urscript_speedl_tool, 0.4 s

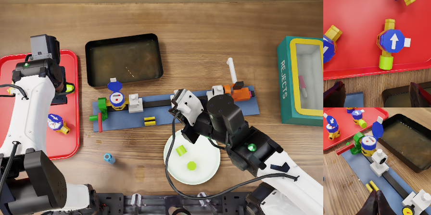R 30 695 215, -71 53 46, 54 0 84, 2. L -321 755 307, -31 93 21, -12 -26 96, 64. Camera 906, 0 95 31, 100 0 0

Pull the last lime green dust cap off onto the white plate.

speedl(in_tool([0.000, 0.000, 0.000, 0.00, 0.00, 0.00]), a=5) # right
rq_move(252) # right
speedl(in_tool([0.046, 0.050, 0.043, 0.36, -0.15, -0.61]), a=5) # left
rq_move(82) # left
